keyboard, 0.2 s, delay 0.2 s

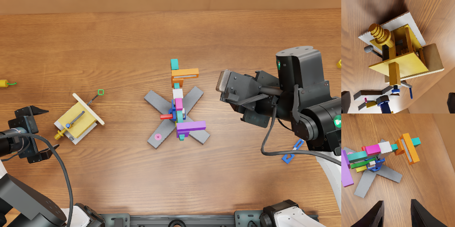R 137 583 256, -50 74 45, 28 -36 89, 28. L -336 777 231, 41 78 48, -27 -39 88, 96. Camera 913, 0 94 34, 100 0 0

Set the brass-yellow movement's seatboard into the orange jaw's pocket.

R> x1 L> a3 f4 w1 q6 l5
